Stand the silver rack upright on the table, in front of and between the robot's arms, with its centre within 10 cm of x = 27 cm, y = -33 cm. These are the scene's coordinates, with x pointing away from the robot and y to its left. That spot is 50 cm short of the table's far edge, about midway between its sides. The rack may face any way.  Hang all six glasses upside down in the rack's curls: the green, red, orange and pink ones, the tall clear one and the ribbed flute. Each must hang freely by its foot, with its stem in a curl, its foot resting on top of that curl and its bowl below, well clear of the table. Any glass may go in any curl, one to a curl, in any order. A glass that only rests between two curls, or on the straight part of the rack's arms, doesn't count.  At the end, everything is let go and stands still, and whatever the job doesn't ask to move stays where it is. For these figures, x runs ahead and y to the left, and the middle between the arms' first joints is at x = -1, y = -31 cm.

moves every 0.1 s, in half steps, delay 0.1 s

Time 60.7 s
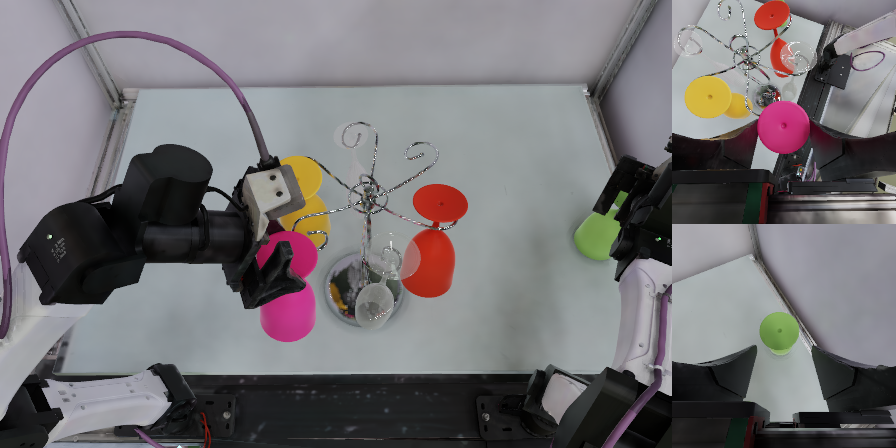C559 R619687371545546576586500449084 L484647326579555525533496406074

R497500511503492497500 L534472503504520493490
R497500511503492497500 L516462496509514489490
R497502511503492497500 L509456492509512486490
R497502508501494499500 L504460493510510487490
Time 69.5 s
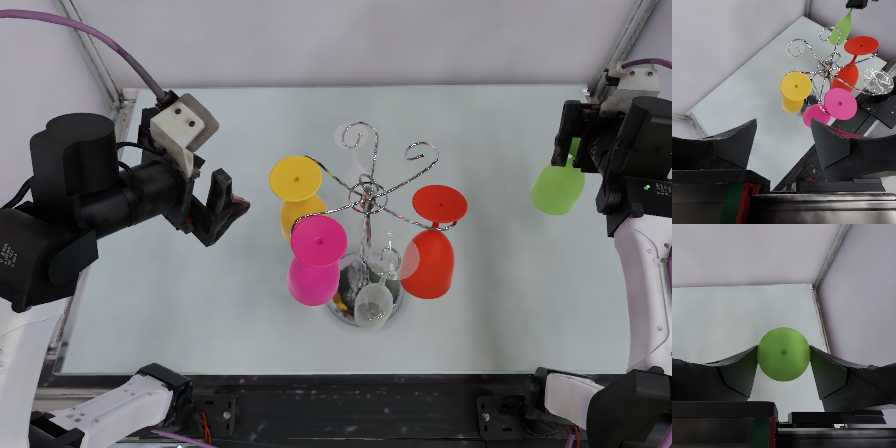C559 R586662389503541591600498497074 L458636350558541570575506434084

R339472514480432491490 L472518506487480493500
R340472510482432493490 L484518499490488496500
R340472504484430493490 L493518496492492497500
R337472498487430493490 L494516497492494497500
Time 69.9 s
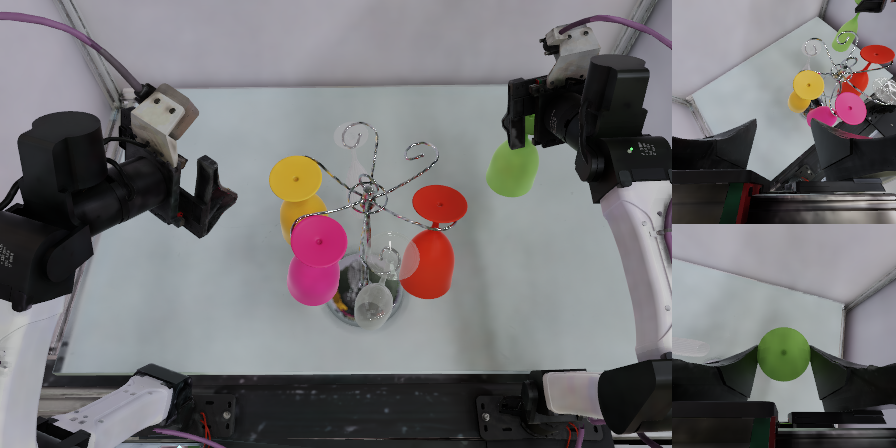C559 R562652393475545586595495530074 L455636351554542573580503440084

R337476490487430493490 L496518496493496499500
R339478486487430493490 L497518497493496499500
R356486480489438494490 L497516497493496499500
R370494474490444493490 L496510499
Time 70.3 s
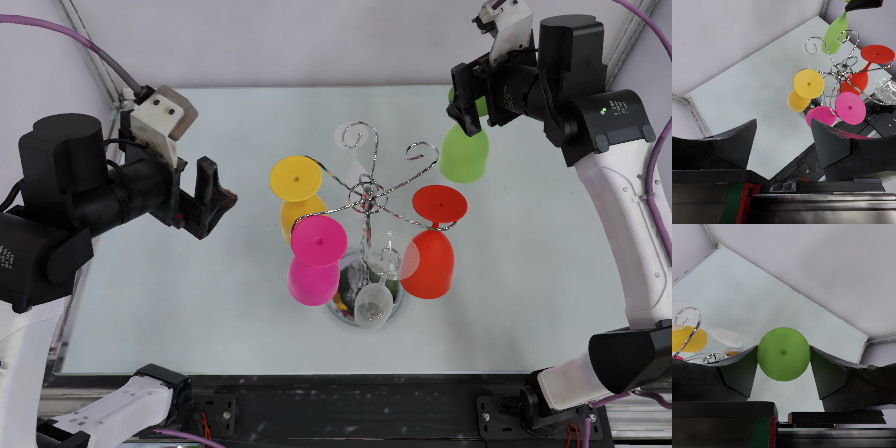C559 R537644393450547573580493559074 L455638350553543573580501440084

R395506466489456494490 L497506500
R415508463490466496490 L499504501
R442514467492478497490
R459518473493486496490
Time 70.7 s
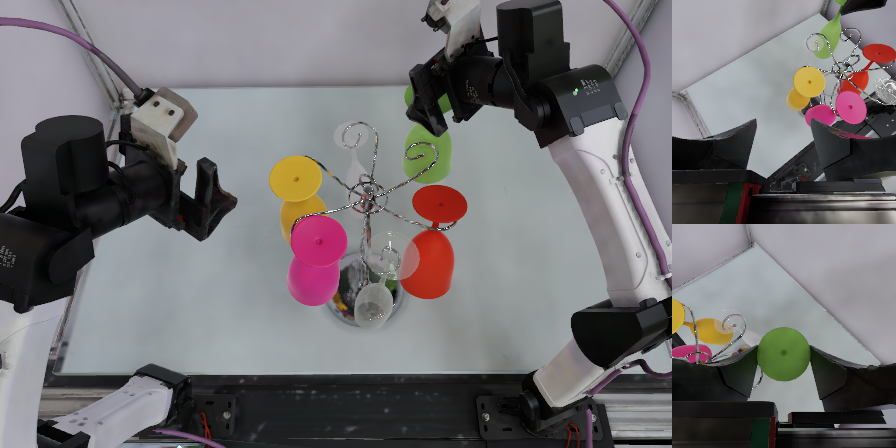C559 R525642389440549563570493571074 L455639350553544573581500441084

R473518484494490497490
R483516491494494497490
R490514499496496499490
R492514500
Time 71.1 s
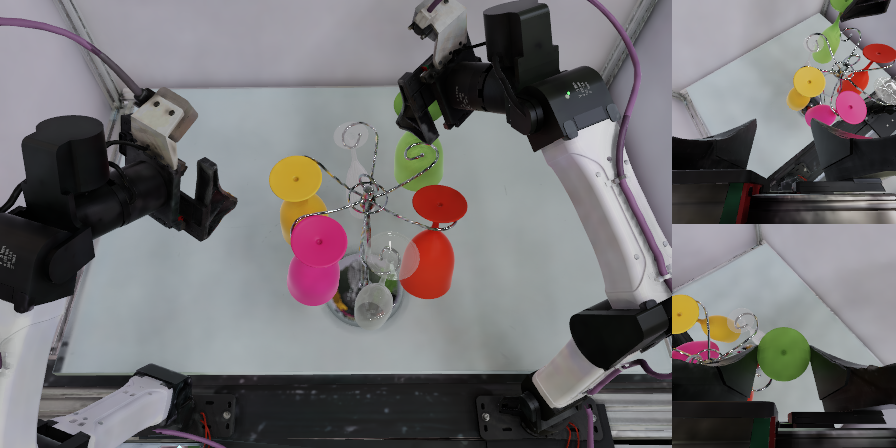C559 R522642386438550560567494574074 L455639350553544573581500441084

R492512500
R492512500
R492512500
R492512500
R493512501
R496510501
